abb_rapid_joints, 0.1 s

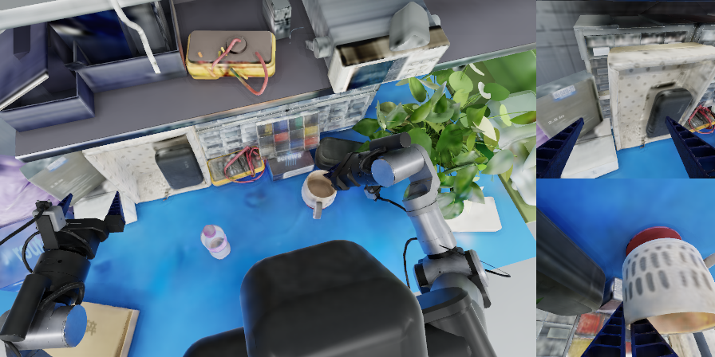R joints -21 -36 -3 -100 -53 81 62, 440 -251 87, 35 30 -89, -65 76 0, 8. L joints 10 41 29 -135 58 49 91, 438 331 316, 93 -23 -27, -23 -97 3, 103. Camera 88 27 1021, 38 -10 -92, -26 -97 0
T_ROB_R: MoveAbsJ [-20.6,-36.0,-2.6,-100.3,-52.7,81.2,61.5], vmax, fine, tool0;
T_ROB_R: g_MoveTo 7.6;
T_ROB_L: MoveAbsJ [9.8,40.6,29.2,-134.5,58.5,48.6,91.2], vmax, fine, tool0;
T_ROB_L: g_MoveTo 103.4;

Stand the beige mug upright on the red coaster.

T_ROB_R: MoveAbsJ [-20.3,-35.6,-2.4,-98.8,-52.7,80.0,60.5], vmax, fine, tool0;
T_ROB_R: g_MoveTo 0.0;
